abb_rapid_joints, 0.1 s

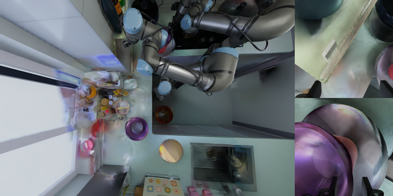R joints -72 -80 -121 -62 109 27, 420 -126 207, 5 33 -94, -13 -93 -33, 39. L joints -47 -55 -109 -86 71 40, 380 262 420, 48 -3 -88, -1 -100 2, 88. Camera -84 366 1000, 11 4 -99, -52 -85 -9
T_ROB_R: MoveAbsJ [-72.1,-79.6,-121.0,-61.6,108.8,26.6], vmax, fine, tool0;
T_ROB_R: g_MoveTo 39.0;
T_ROB_L: MoveAbsJ [-46.7,-54.9,-109.0,-86.0,71.1,39.7], vmax, fine, tool0;
T_ROB_L: g_MoveTo 87.6;

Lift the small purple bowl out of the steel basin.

T_ROB_R: MoveAbsJ [-71.7,-80.3,-121.9,-60.0,108.8,27.1], vmax, fine, tool0;
T_ROB_R: g_MoveTo 0.0;
